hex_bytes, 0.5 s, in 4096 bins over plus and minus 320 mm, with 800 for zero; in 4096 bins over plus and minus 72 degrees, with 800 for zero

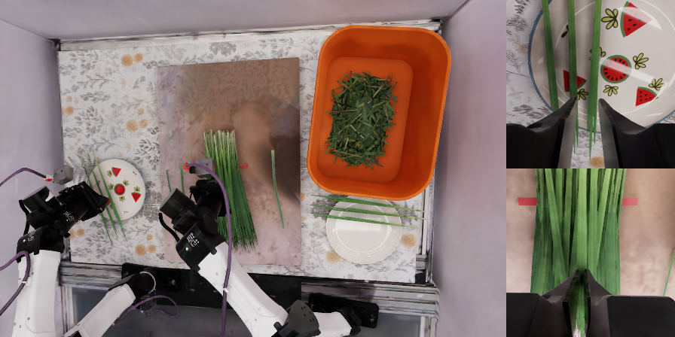R -205 782 -135, -2 91 41, 99 -4 15, 7. L -594 809 -167, -16 93 33, 93 3 37, 21. Camera 872, -15 99 -8, 99 15 0

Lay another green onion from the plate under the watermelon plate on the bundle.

7FE7FE7FF8058007FDF2C7FF8037FC8028027FEC06
